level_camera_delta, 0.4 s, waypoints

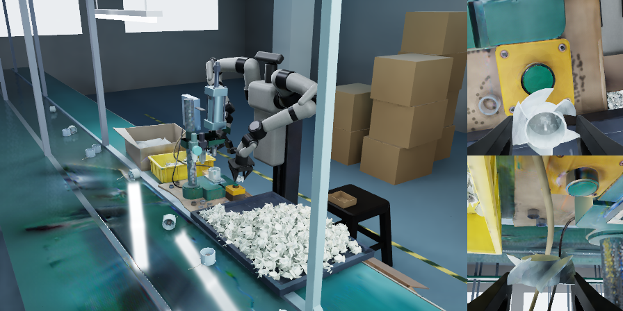R -121 673 1925, -54 72 -44, 64 1 -77, 41. L 25 715 1670, -9 96 26, 91 -3 42, 42. Camera 823, 0 34 94, 100 0 0

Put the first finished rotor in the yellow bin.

R473500545506507490495 L475510540502502501496
